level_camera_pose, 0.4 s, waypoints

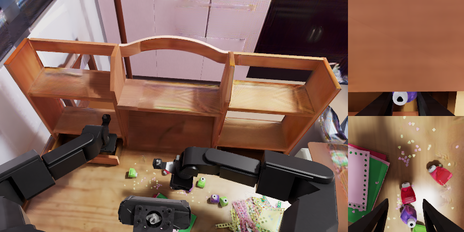R 26 797 344, -26 96 3, 14 1 99, 50. L -247 831 496, 3 97 26, 100 -1 -8, 29. Camera 859, 2 78 62, 100 -2 0
R506699336474596503514501599050 L438708374503597526600499492029

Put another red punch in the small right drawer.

R508711337474597504516500599051 L438708374503597526600499492018
